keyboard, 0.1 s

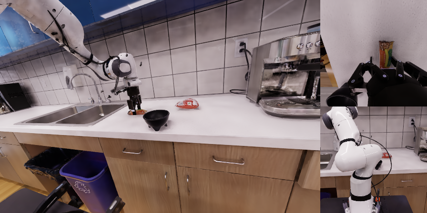R -180 227 674, -1 100 -2, 23 2 97, 70. Camera 245, -4 30 95, 99 13 0

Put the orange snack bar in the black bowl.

> x41
